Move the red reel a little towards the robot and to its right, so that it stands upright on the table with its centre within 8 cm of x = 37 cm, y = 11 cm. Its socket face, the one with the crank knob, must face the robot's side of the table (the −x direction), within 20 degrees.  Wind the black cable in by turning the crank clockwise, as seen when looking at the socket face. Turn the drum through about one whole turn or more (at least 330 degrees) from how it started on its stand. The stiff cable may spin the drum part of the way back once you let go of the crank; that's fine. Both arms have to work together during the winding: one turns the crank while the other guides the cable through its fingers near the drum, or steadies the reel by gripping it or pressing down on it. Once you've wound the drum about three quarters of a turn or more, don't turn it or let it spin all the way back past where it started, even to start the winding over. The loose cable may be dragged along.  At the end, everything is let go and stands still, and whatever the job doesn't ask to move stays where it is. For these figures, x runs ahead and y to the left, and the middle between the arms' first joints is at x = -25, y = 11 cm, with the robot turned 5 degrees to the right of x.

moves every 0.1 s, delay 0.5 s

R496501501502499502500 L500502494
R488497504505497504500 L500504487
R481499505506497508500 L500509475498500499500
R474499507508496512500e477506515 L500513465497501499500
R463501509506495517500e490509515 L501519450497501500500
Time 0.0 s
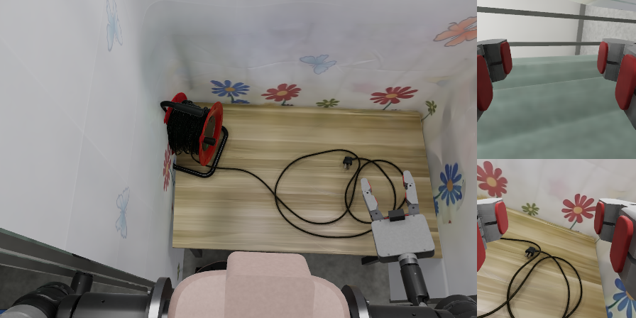C570 R612800343503537593595471509105e596749190 L399806337502534594500594466105e369737200

R457503511504494521500 L501521439497501500500
R446502513499492527500 L500523431496501499500
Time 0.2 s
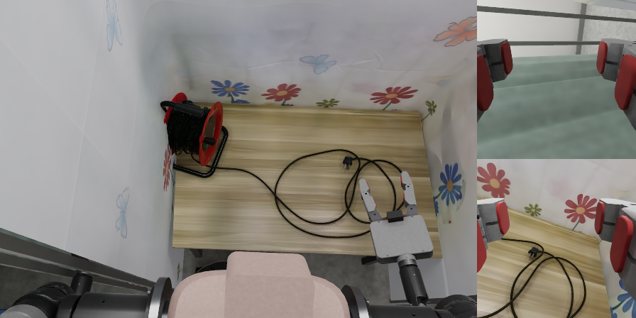C570 R610801343500535594596474509106e593749190 L398806336502534594500594466106e369736199

R439503514494492532500 L501526427496502499500
R431502514489490534494 L500525427496502500500
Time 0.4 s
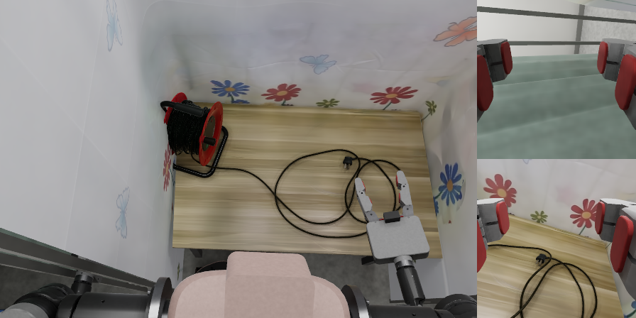C570 R604802344494528596598483511106e589751193 L398809328503535594500594465106e367732198

R428503515485489536494 L500525427496501500500
R426502515480489535500 L502523434496501500500
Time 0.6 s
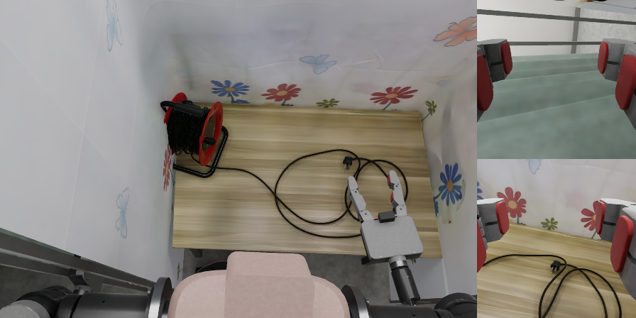C570 R597804346488524596599498513106e590753196 L398813316504536593500593464106e366729197

R426502515476489535500 L504522441495501500500e508513500
R426502514473491532500 L504520452496500500500e507516503
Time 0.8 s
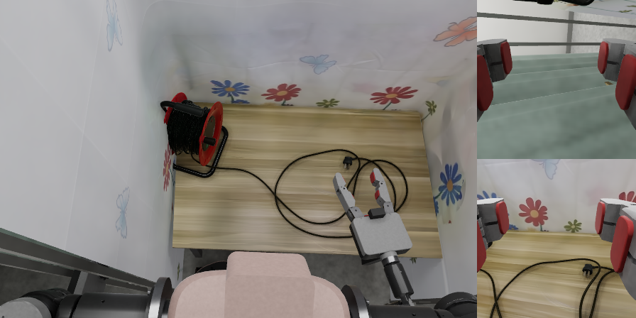C570 R584805349477524594595524517106e597756199 L398818300507539592500592461106e366726195

R427501515471493530500 L507520458496500500500
R427501515470495528495 L507518467496499500500
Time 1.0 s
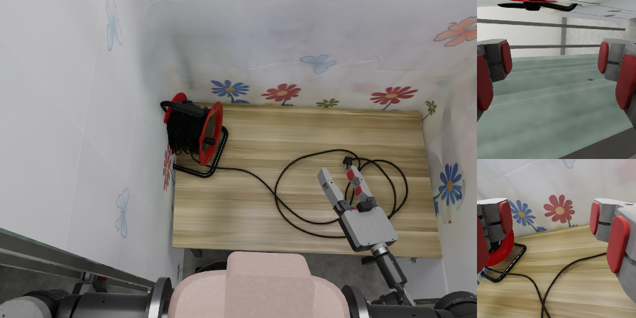C570 R569807353463525590582554519101e608761205 L397824284509541591499591459106e368726194

R429502516469498525500 L508517473495499500500
R432500515472501521500 L509516477495499500500e507513503
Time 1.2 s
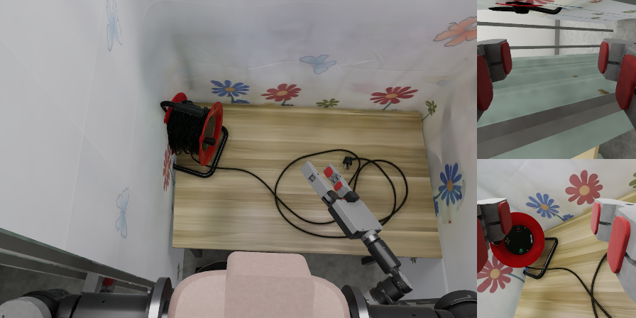C570 R554809357450529582561578510100e620764217 L398829272509544589498590456106e370729193

R436501514474504519500 L509515477496499500500e508515505
R444500513477506515500 L512515478496499500500
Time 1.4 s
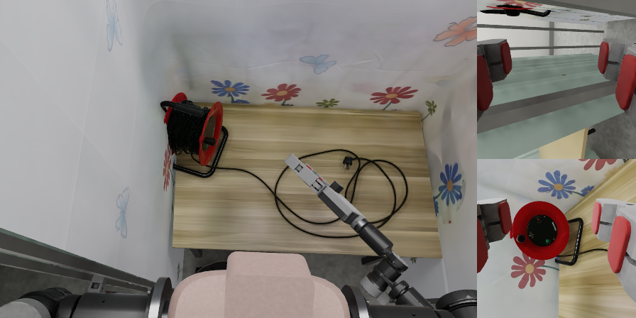C570 R539811361439533572539592492100e627766233 L398833262510547588498588453106e372732193

R451498511481506512500 L510513480496499500500
R461498508486506509500 L507510484497499500500
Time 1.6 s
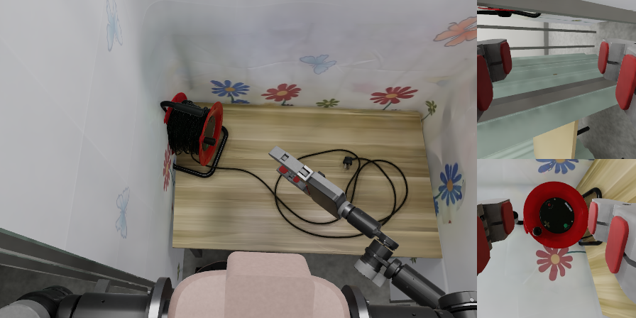C570 R528813364433535565525594475094e628766245 L399836258510549586498587451106e374734193

R469497507489506506500 L506508487498499500500
R478496505493504505496 L505505491e505509504
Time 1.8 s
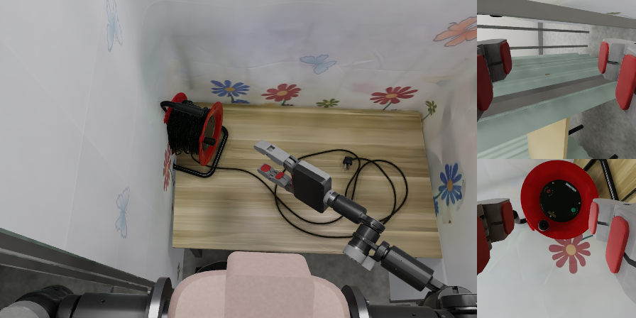C570 R514814367429538559509588454094e623765257 L401840253509552585498585448106e376736193

R486495504497502503500 L503503494499499500500e501507504
R494496503 L503501497
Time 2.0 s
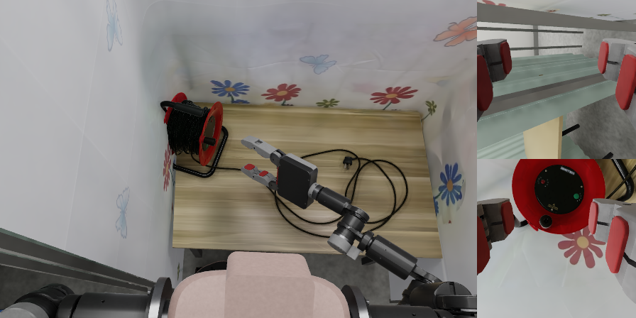C570 R503816369427540556497579439094e614765263 L402843248509555583497584445106e378739194

R498496502501500500505 L502500498
R499496501
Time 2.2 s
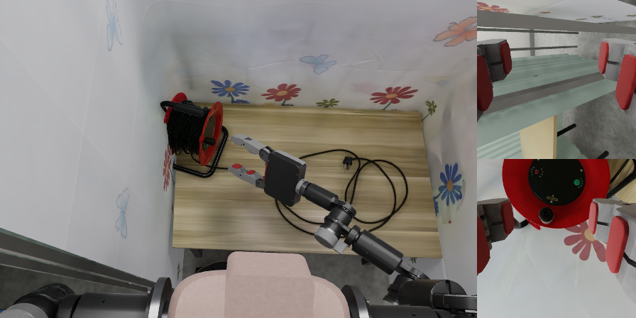C570 R493817371427542555487570429094e604765265 L404846244509557582498582443106e381741194

R500496501
R500496502
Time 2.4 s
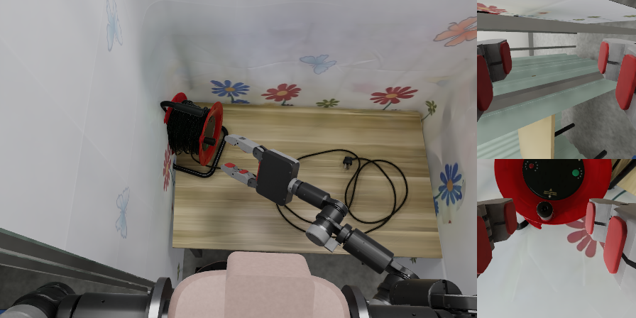C570 R490817371427542555484567427087e599764265 L405846243509557582499582443106e382743195

R500497502
R500498501
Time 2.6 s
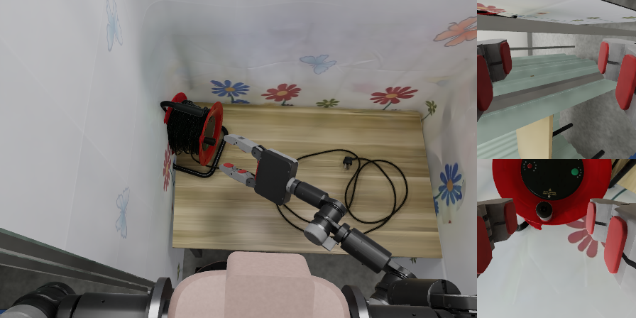C570 R489817371427542554484566427089e599764265 L405846243509557581498582443106e382743195

hold
hold
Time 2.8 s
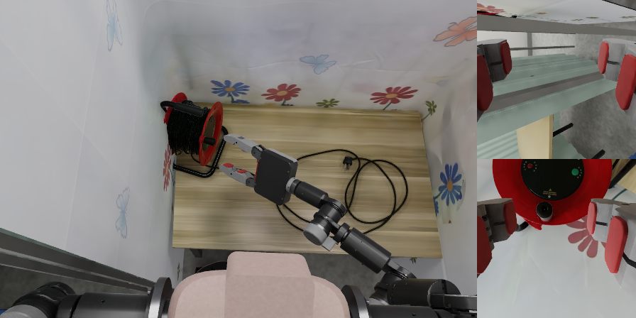C570 R489816371427542555484566427089e598764265 L405847243509557581498582443106e382743195

hold
R496501503 L503499502500501501500
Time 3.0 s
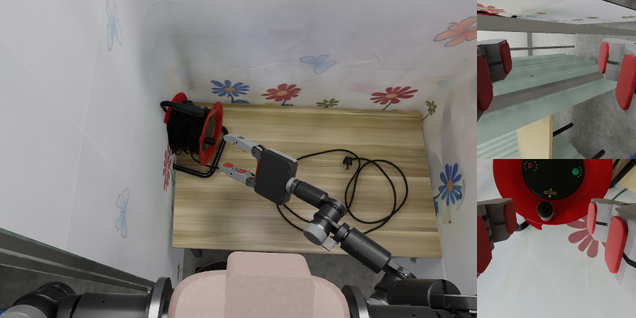C570 R489816372427542555484567427090e598764265 L405846243509557581498582443106e382743195

R492502505501500500500 L507499503500501502500
R484505511503500499486 L514499504501502503500
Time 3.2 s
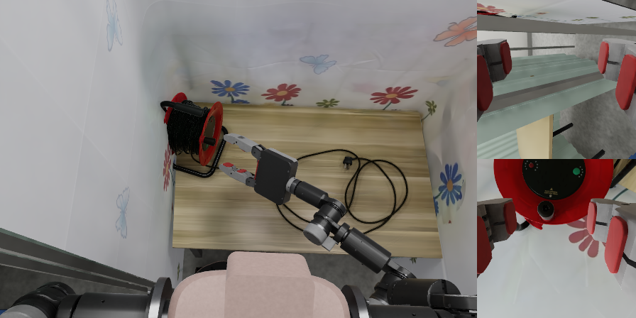C570 R489816372427542555484567427090e598764266 L405846243509557581498582443106e382743195

R476506516505500499486 L519499506502504505500
R473506517505500499487 L527498510502505506500
R473507517504500499493 L533498511502506507500
R482507511 L538496513503507508500
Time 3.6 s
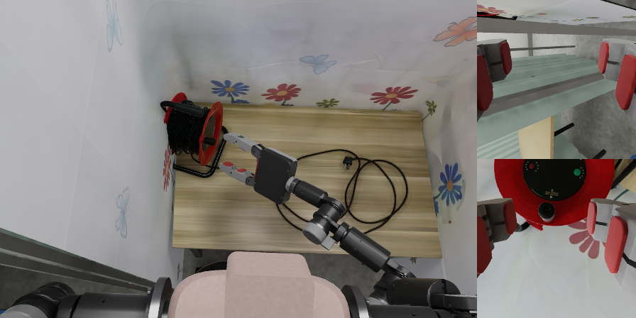C570 R489816372427542555484567428090e597764266 L406846243508557582497582443106e382743194

R487501507501500500495 L541497514504507509500e519513505
R493498504502500500474 L541497514504507509500e521515507
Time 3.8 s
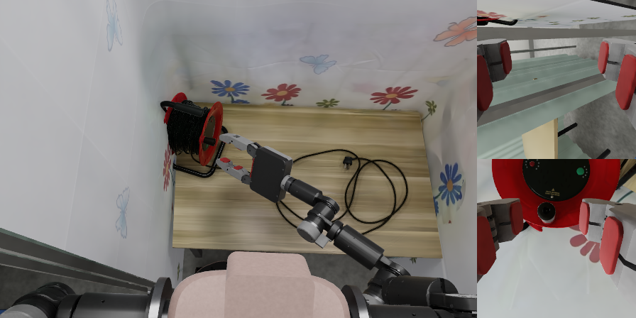C570 R483818377428540557484570431070e590761269 L410846244508556582491583444106e384743194

R497498500500499500485 L542497514503508510500
R500500500500500500495 L540496515504507510500
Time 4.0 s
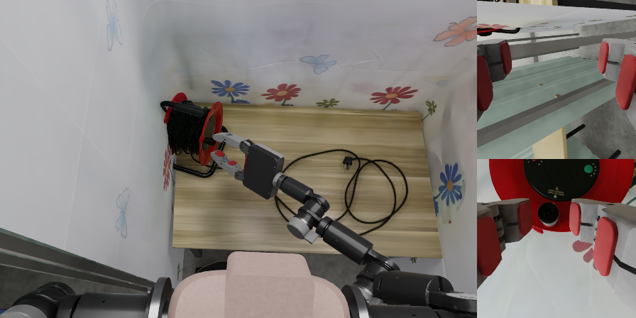C570 R478820381429539558485573433063e583756273 L417845246509556583484583446106e386744193

R500500500501500500492 L538495518504507510500
L534493524505508511500
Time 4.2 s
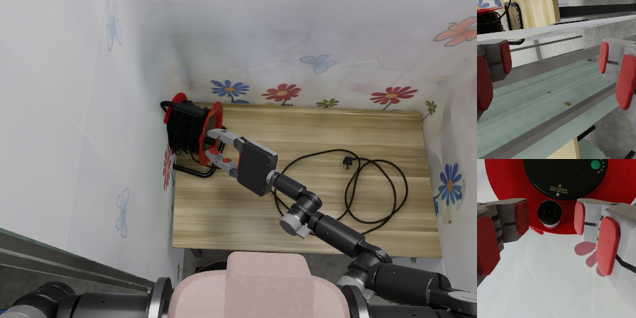C570 R476821382429539558486574434049e579752277 L426845249510554584475583450106e391746194

L530491528507509511500e513514515
R502500500500500499500 L525489534509509513500e509516517
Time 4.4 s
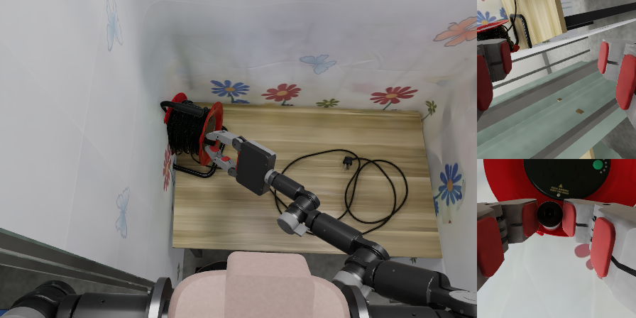C570 R475820382428538558486574434033e578750278 L435844252511552585465582454106e396749195

R504500500501499499500 L523486540510509514500
R508500500504498499500 L518484543510509515500
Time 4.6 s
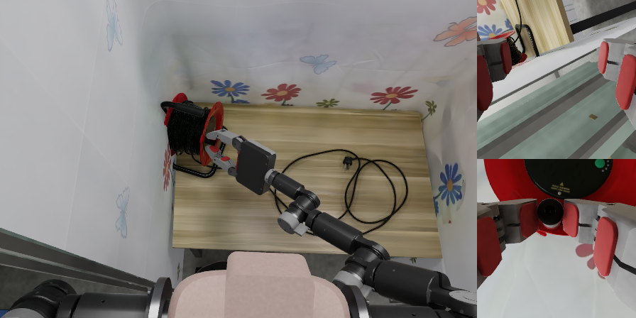C570 R476821383429538559486574434017e578750278 L444843255512551585455580459106e400751196

R511501500505497498500 L515482544511509516500
R515501500506496497500 L514481543512508516500e500514520
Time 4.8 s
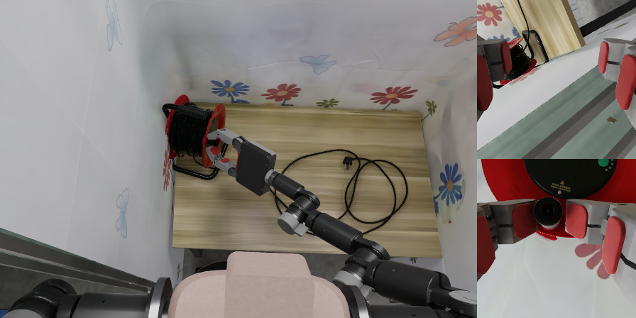C570 R475820383428538559486574434023e578751278 L450842260514547587446577467106e403753198

R519502500508495496500 L514481543512508516500e501514522
R523503499509495496500 L515479542512508517500
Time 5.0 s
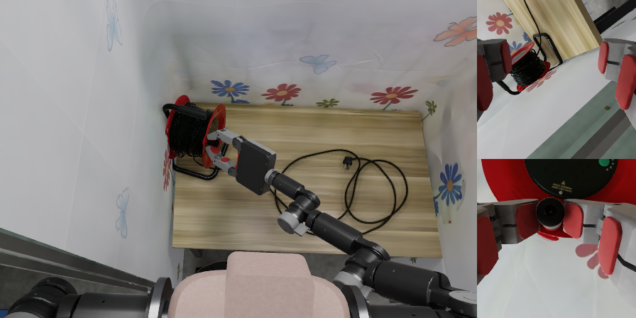C570 R476820383428538558487575435022e579752277 L455839268515542590435573477106e405756201

R528502500509495496500 L514477541512507518500
R530502499508495496500 L514474540511506518500
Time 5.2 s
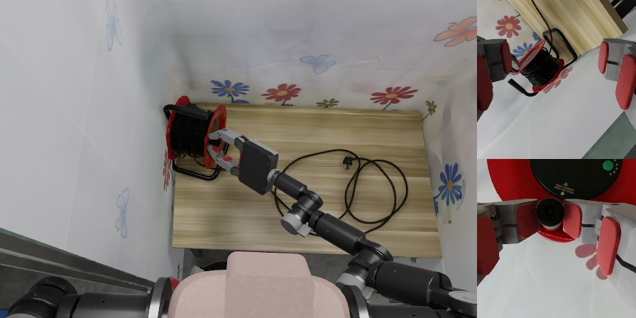C570 R477820383428537558488576437022e581753277 L459836276516537591428568485106e406758203

R532503499507495496500 L514471540511505519500
R532502499506495497500e534499507 L512468539510504521500
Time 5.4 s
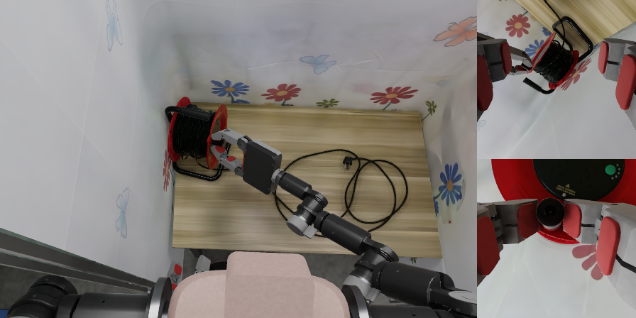C570 R480820383427536558492580440022e586754278 L462832285518530594420559496106e406760207

R534502499505495497500 L512465538510504523500
R534502499504496497500 L512463537510504523500
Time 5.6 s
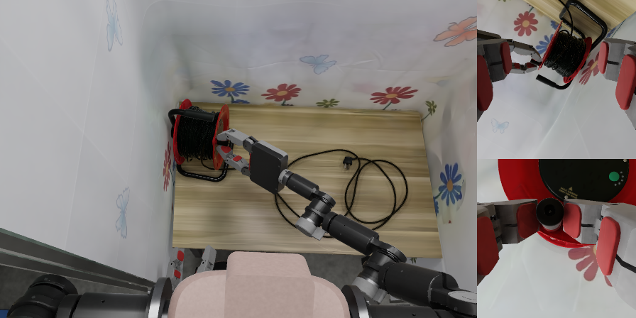C570 R485820383426534557497584446022e591756278 L465827294520524595412547506106e405762211

R534502499503497498500 L512463537509503523500
R533501499501497498500 L512463537509503523500
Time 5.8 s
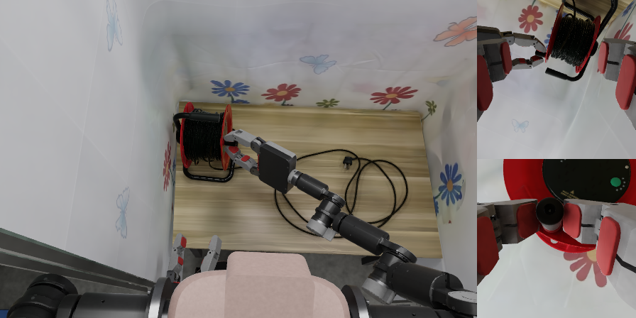C570 R493820382424533556502588452022e600757278 L470820305521517596406529515106e405764214

R533502499501497498500 L511463538509502523500
R532501499501498498500e520497498 L511469538508502524500
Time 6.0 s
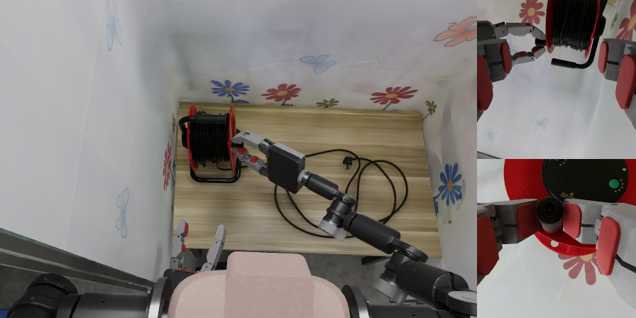C570 R498820381423533555505589455022e605757279 L472814311521514597403515519106e404764215

R531501499499498498500e519497497 L513474539507502524500
R526501500 L514481541506502524500
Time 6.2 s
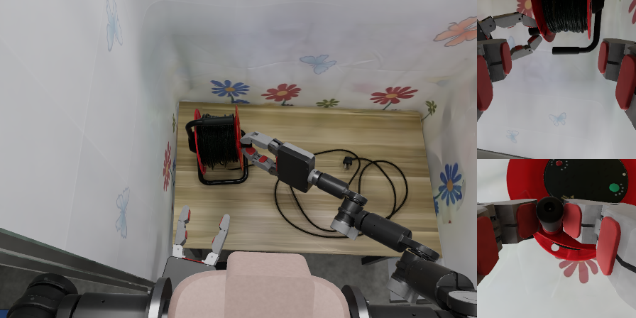C570 R507820381422532553508590457022e613755280 L476804321522510597403490523106e403765216

R522502500499499498500 L514488543505502524500
R517501500 L514493545504502524500
